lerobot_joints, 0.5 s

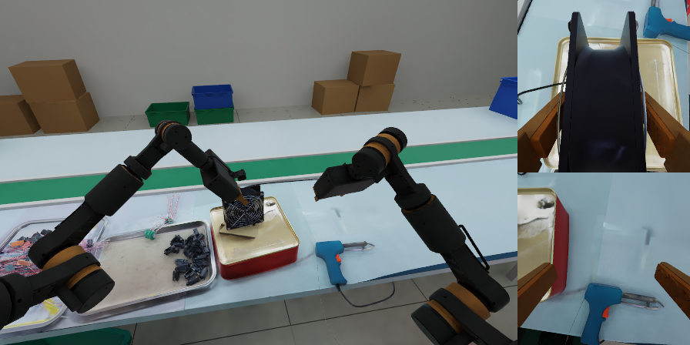R joints 156 -99 54 77 22 -105 -153, 608 -193 185, 49 16 -86, 30 -95 -1, 72. L joints -143 -100 128 -73 -42 86 21, 617 59 175, 19 -56 -81, -94 -33 0, 46. Base. Camera 55 0 628, 83 2 -55, 2 -100 0
{"right_j1.pos": 155.5, "right_j2.pos": -99.2, "right_j3.pos": 54.4, "right_j4.pos": 77.0, "right_j5.pos": 22.1, "right_j6.pos": -104.8, "right_j7.pos": -152.9, "right_grip.pos": 100, "left_j1.pos": -143.1, "left_j2.pos": -99.9, "left_j3.pos": 128.3, "left_j4.pos": -73.0, "left_j5.pos": -42.4, "left_j6.pos": 85.9, "left_j7.pos": 20.9, "left_grip.pos": 64, "forward.pos": 0.0, "left.pos": 0.0, "turn_left.pos": 0.0}

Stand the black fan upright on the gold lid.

{"right_j1.pos": 155.5, "right_j2.pos": -99.2, "right_j3.pos": 54.4, "right_j4.pos": 77.0, "right_j5.pos": 22.1, "right_j6.pos": -104.8, "right_j7.pos": -152.9, "right_grip.pos": 99, "left_j1.pos": -142.8, "left_j2.pos": -99.8, "left_j3.pos": 128.5, "left_j4.pos": -72.8, "left_j5.pos": -42.1, "left_j6.pos": 85.4, "left_j7.pos": 21.5, "left_grip.pos": 94, "forward.pos": 0.0, "left.pos": 0.0, "turn_left.pos": 0.0}
